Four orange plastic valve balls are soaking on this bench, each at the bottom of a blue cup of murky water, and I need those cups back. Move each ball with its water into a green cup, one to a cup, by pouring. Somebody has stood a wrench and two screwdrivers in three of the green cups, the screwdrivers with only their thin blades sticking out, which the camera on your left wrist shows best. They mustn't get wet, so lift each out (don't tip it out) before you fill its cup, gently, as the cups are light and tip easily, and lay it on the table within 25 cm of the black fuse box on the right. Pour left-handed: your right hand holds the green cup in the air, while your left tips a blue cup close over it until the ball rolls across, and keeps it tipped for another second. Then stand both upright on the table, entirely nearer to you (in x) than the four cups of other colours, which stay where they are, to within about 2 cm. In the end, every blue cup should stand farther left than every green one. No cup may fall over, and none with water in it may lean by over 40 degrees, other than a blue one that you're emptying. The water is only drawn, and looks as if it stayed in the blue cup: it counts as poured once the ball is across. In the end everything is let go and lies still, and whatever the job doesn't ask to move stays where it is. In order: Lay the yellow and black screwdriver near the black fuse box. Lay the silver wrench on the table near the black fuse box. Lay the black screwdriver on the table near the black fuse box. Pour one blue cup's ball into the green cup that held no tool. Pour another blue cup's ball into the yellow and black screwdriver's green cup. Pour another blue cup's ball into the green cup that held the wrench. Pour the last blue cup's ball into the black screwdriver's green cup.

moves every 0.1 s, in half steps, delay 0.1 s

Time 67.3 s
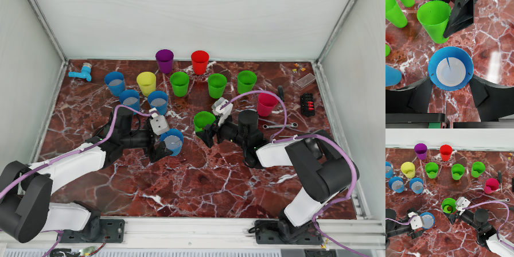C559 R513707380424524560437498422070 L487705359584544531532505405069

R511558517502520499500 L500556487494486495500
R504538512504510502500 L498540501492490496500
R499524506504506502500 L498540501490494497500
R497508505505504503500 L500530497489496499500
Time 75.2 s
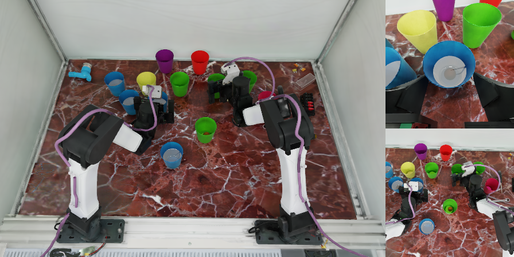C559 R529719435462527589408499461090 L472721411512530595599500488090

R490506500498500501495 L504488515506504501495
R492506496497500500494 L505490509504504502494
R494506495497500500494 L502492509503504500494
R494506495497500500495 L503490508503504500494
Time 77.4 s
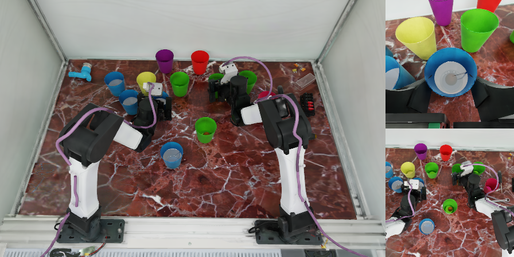C559 R527719436462527588408499461069 L473720414515529595599500484070

R459372405495446509500 L539418459497568500500
R452342390500436513500 L542412450499578498500
R448344375504430515500 L540422438497586500500
R451366369505430513500 L541438430493588501500
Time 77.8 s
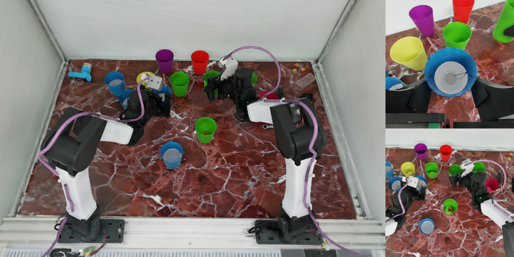C559 R521702425443527578418493443069 L477708411540528587591499458070

R451420350501430512500 L545446424491590502500
R449460334499430508500 L546436426493590501500
R444488321498430507500 L546418429498592497500
R441492318499430508500 L543408428498592494500
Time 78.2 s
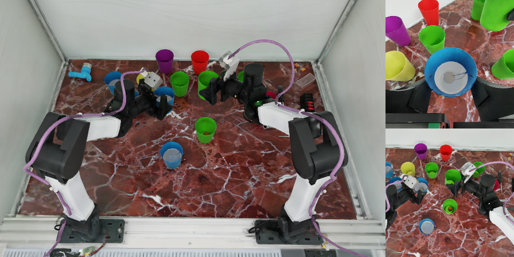C559 R515688407422521558439489422069 L481703405569533565569496428070

R432488315503428510500 L539406429499588493500
R430482316507428512500 L535408427498584494500
R443480342509438511500 L535420432501570494500
R455480368509448511500 L535434435500558497500
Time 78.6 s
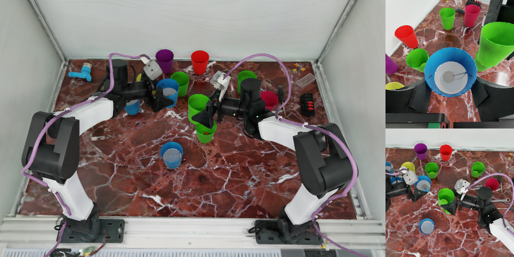C559 R507690385408521535462483409069 L485690402587530540542498409070

R473480410510464510500 L534468433498540497500
R486482440511476507500 L533488431493528498500
R495484461509484505500 L527500441492520499500
R498484471509488505500 L521498448492516499500
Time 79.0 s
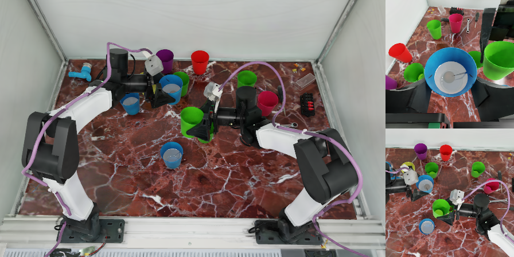C559 R501689371403517518479482404069 L489681398593528524524503403070

R500484474509490505500 L510498457492512499500
R500486474508490504500 L503496462493510498500
R500488474507490502500 L504494464493508498500
R500488474507492502500 L503494465493508498500
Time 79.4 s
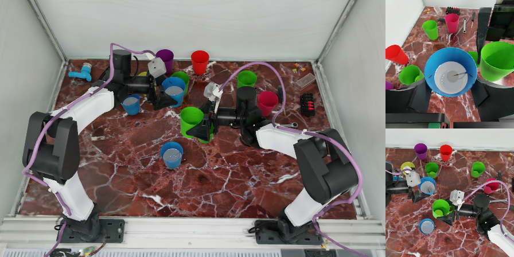C559 R501689370403516517481483403069 L491682396594528521521502402070

R500488477507492502500 L503494468493508498500
R499494486504494502500 L505492474496506498500
R499498496 L505496484
L504502492
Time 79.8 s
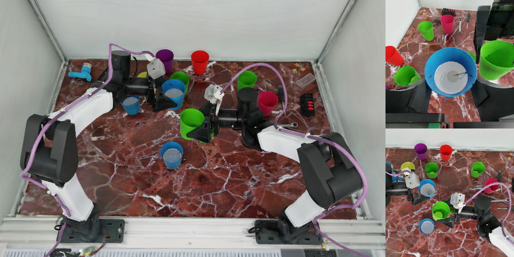C559 R501687367402514513485485402069 L491681392595528517518500402070

R501504502 L500504500
R501506502 L498504504
R500504503 L498504504
R500504503 L498504504
R500504503 L498502504
R500504503 L498502504
R500504503 L498504504
R500504503 L498502504
R500504503 L498502504
R500504503 L498502504
R501504502 L498504501514500512500
R501504502 L497506500528502526500
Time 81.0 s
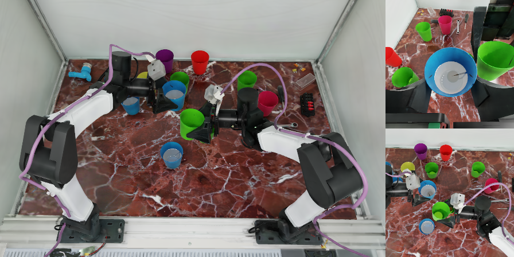C559 R501687367402514513485486402069 L492681391595527516517499401070

R501504502 L500496497548502539500
R501504502 L506476495564504546500
R500504503 L512446499580506547500
R500504503 L509428505588508548500
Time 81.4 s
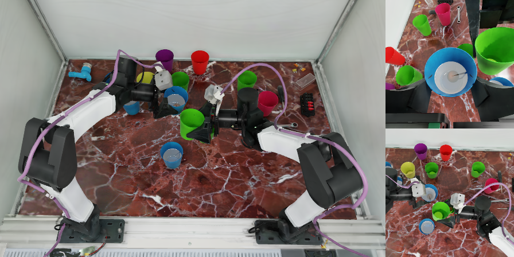C559 R501687367402514513485486402069 L493684388590539518512517402070

R501504502 L504426512589506549500
L501432514587504549500
L498440514585502550500
L497442515585502550500
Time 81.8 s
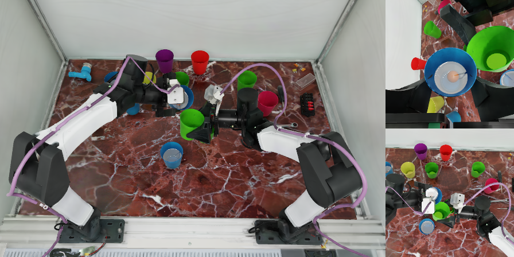C559 R501687367402514513485486402069 L496677386583549528497553416070

L495444514584502549500
L495448509580502547500
L495458506572502543500
L497464505566500540500
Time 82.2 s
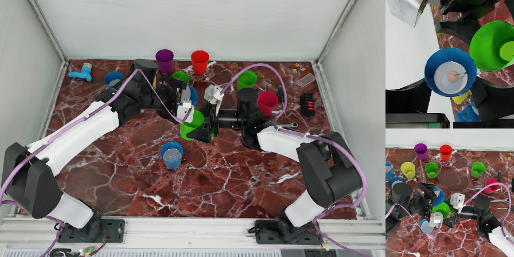C559 R501687367402514513485486402069 L498671384575552540481575437070

L497466510560498534500
L497462512558498528500
L498454514557498524500
L498450514558498523500
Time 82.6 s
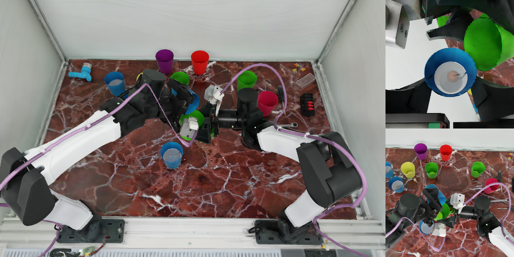C559 R501687367402514513485485402069 L499670381567555550462583459070

L503448510557498521500
L503448508556498520500
L505452506551498516500
L502454506547498514500
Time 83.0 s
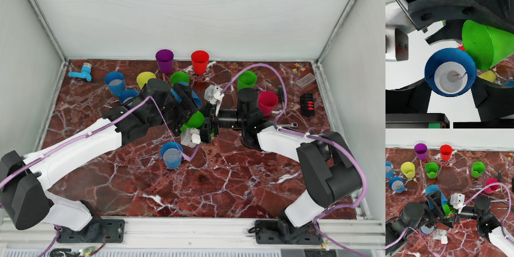C559 R501687367402514513485485402069 L500669380563553557451584478070

L500456510539496508500
L499456511531494504500
L497456515524492499500
L498458514520492497500
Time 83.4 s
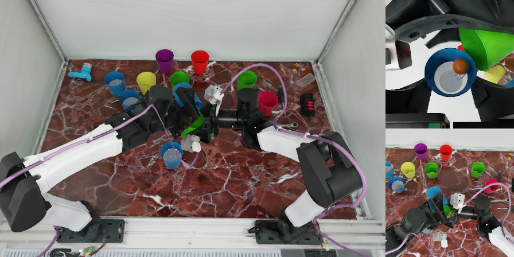C559 R501687367402514513485485402069 L501669379561550561444582488070

L497460512519494495500
L497462512516494495500
L497468510513494495500
L498478507509496495500
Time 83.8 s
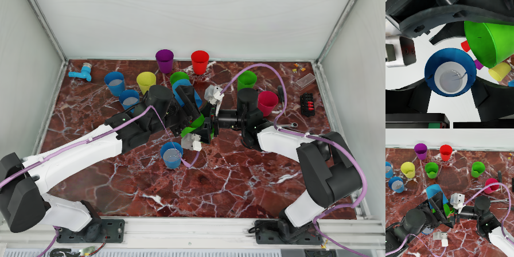C559 R501688367402514513485485402069 L501666379561547564445583491070

L501490504
hold
L500504500
L499506498
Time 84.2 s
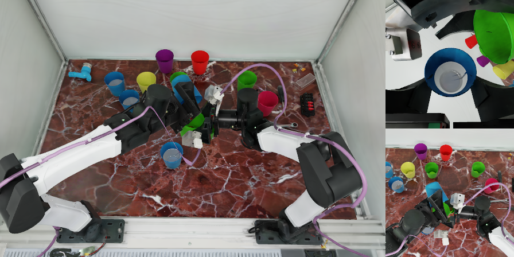C559 R501688367402514513485485402069 L501663381561542567447585495070

L500508497
L500506497
L500504500
L500502500
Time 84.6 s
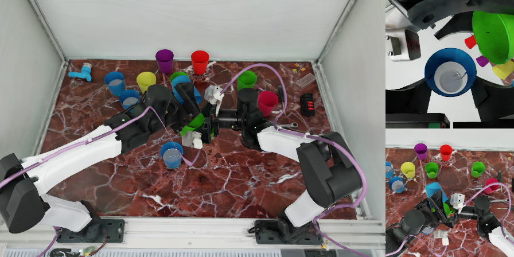C559 R501688367402514513485485402069 L501663381560543567447584494070

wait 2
L499518498469498486500
L498534494438498470500
L496538501409496449500
L496530511392492437500
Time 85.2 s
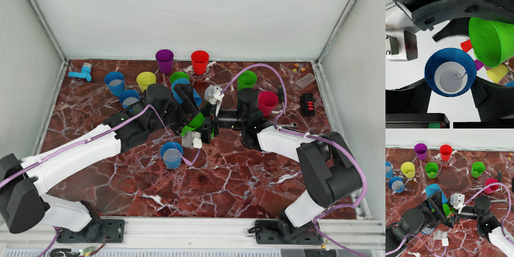C559 R501688367402514513485485402069 L500665380563547562452586484070

L501530512383492429500
L508536504379494427500
L509542493375498425500
L510540490374498426500
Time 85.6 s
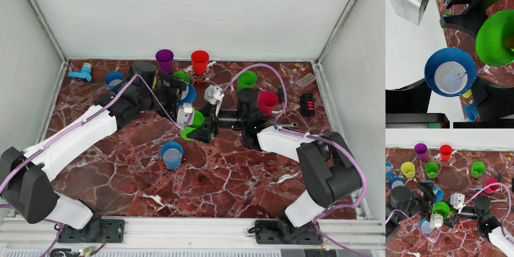C559 R501688367402514513485485402069 L496669386574550546483579441070

R509498493499500498500 L498534501377500424500
R519498482498502494500 L489524511384500423500
R545492460501504492500 L471526525405492427500
R566486438509506488500 L459524535426486431500
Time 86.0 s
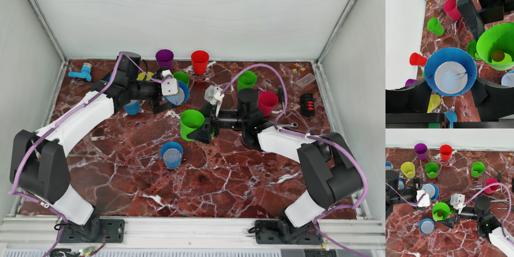C559 R501687366402515513485485402069 L491678391586543528511538408070

R574504442517510489500 L459548512454480444500
R568530454524512489500 L459578489474474457500
R544586481521514488500 L465606464485468471500
R522622503521514488500 L467602455498464478500
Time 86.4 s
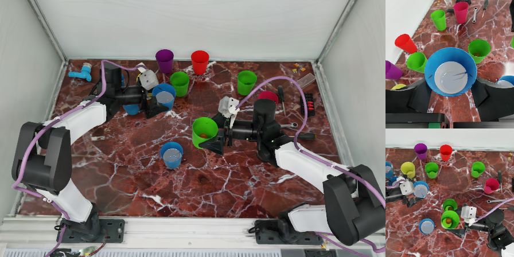C559 R511686357403516518481495402069 L482691392589530534532510406070

R508630514517512489500 L470584468506466485500
R501624517517510492500 L476576478509470488500
R500594513513506495500 L485562494504480492500
R496570508512502496500 L493570498495488497500
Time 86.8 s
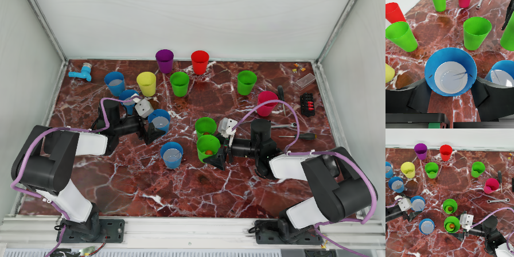C559 R515710355406525524475495403069 L477710383585528546546504411070

R494542505510500497500 L499558498490494497500
R494530502507500499500 L500544497490496497500
R496518498 L502528496492498496500
R498512497 L503520495493500498500
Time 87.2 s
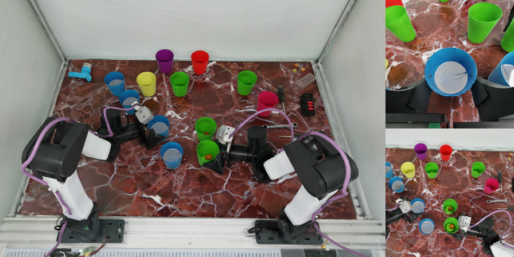C559 R515718356407526525473497404069 L476718383583528549550503413070

R496506498 L503516495493500498500
R496504498 L502516493493500498500
R498508497 L503518490490500497500
R496510495 L503518490490502497500
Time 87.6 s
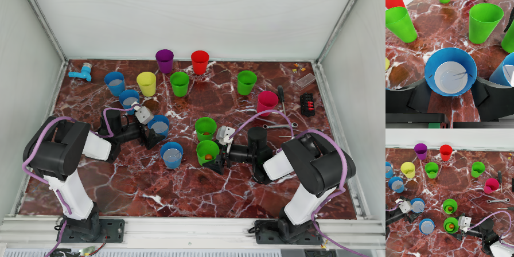C559 R515718356406525526473499404069 L476718383583527549550504414070

R498510494 L503518490489502499500
R499508496 L502512493494502499500
R500504497500500497522 L503504495496502498521
R500502500502500499522 L503502495497502500521
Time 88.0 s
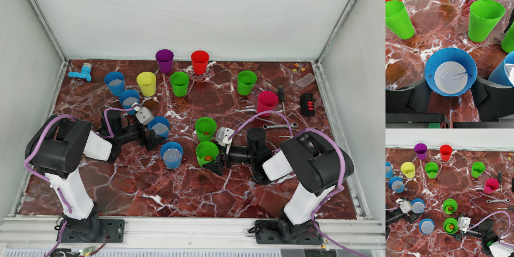C559 R514719356407525525474498404071 L476720383582529549551501414071

R500500500502500499517 L503502495497502500517
L502502496
L501502494
L499502496
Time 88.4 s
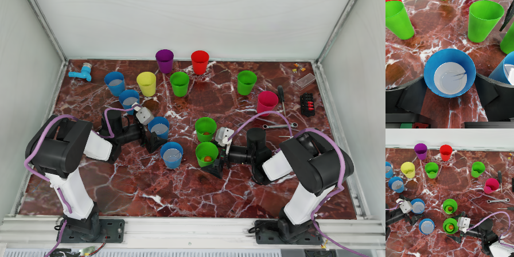C559 R514719356407525525474499404090 L476719383583528549551500414090

L499504496
L500504497
hold
hold
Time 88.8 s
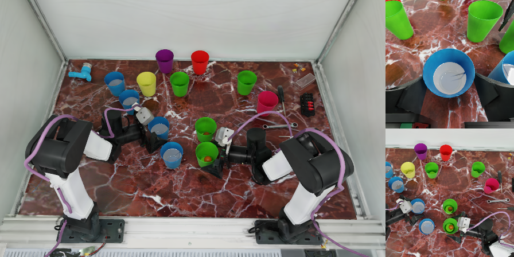C559 R514719356407526525474500404090 L476720382583528548550500413090

hold
hold
hold
hold
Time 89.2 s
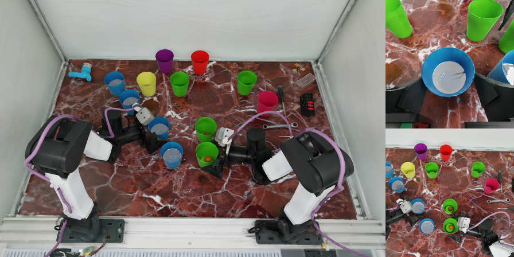C559 R514719356407526525474499404090 L476720382583529548550499413090

hold
hold
hold
R518492496501504502500 L484492492503496500500
R535488493503510500500 L468488485503492500500
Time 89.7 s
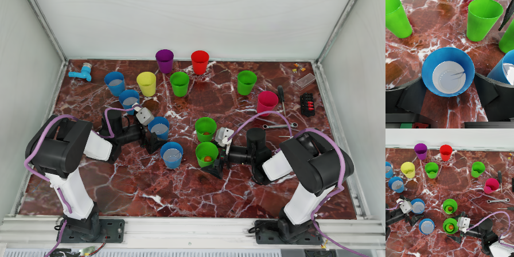C559 R515719355407526525474499404090 L476720382583529548550499413090

R557480486504516502500 L448472472507486499500
R570474486505522503500 L435454472513482497500
R567466485500524500500 L430444476516480498500
R556462481495522497500 L432446477514480499500
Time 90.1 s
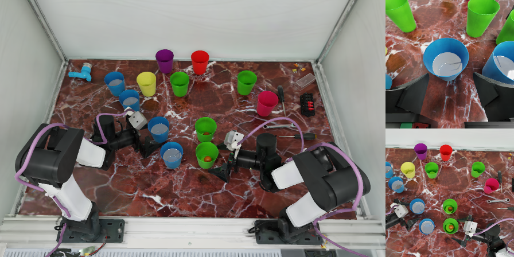C559 R521716352408524531468501405090 L471719378581529552554499416090

R536430494496522498500 L431462480507482499500
R525414506493522498500 L430478479500482500500
R506418543492524499500 L429488484494482499500
R487414581491524502500 L429494484494482499500
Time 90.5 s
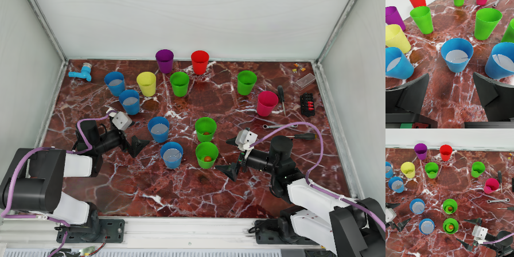C559 R527700351411518542459510409090 L459709375574523563564504423090

R468444624488526501500 L439492500496482501500
R455474647487524503500 L446494512498482501500
R449494662487524503500 L457500533496482501500
R446484671495526504500 L459498555497480502500
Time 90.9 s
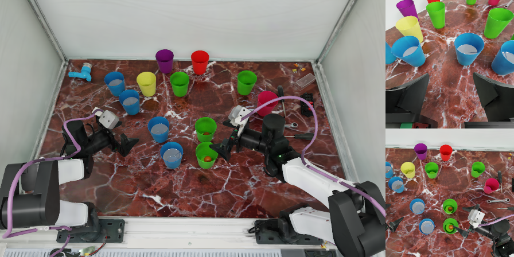C559 R522695367416524549451505413090 L450708376568524569571502430090

R441468678502524506500 L457494574498478501500
R438460680505524506500 L454490587500474503500
R441476678503524508500 L452488588498470501500
R445496670499524506500 L453484590501470502500
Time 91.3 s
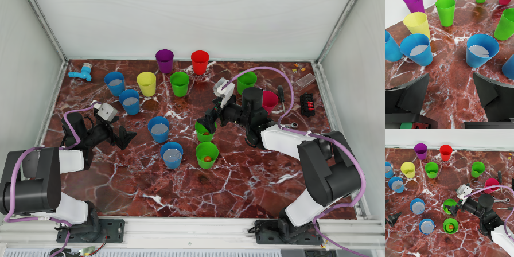C559 R513694392421526556442503418090 L447709383564527572575500434090

R449534656494524505500 L453484590501470502500
R450558648494524505500 L452486588500470500500
R456568626492520503500 L456486580500472500500
R461566609494518505500 L459486570502474499500
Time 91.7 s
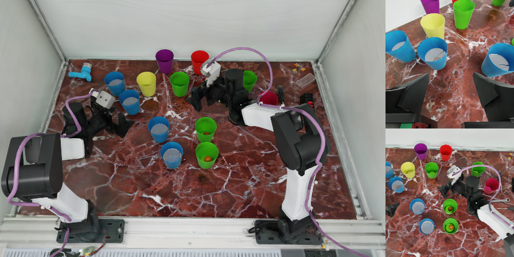C559 R505700414427527563435501424090 L442708394557528578581499441090

R477532574499514506500 L468488550502480499500
R487504548502510506500 L475492532500484500500
R494488528503506508500 L478490524503488500500
R493482523505504506500 L480488520504488502500
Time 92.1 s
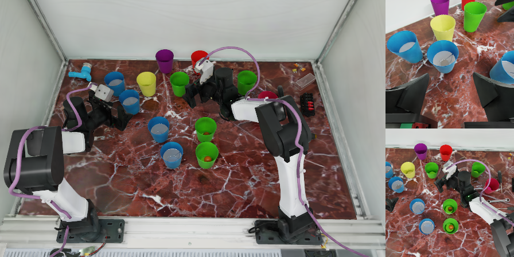C559 R502709423431530566431499428090 L440708399553528580584498446090

R492482522505502506500 L480488520504490502500
R492484522505502506500 L480486520504490502500
R494488518505502506500 L484488518504492502500
R496500511 L489494511503494500500
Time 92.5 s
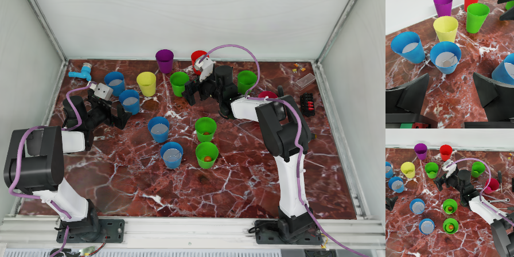C559 R501706425431528567430499428090 L440707400551528581585499447090

R499506506 L491500505
L494502502
R500496503
R501492502 L501496502
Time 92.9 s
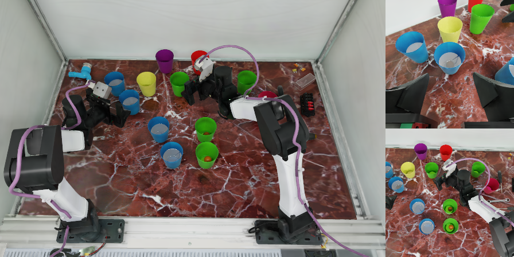C559 R501707426431527567430498429090 L438707402548528583587499450090

R501494502 L503496500
R500496500 L503496500
L503496500
hold
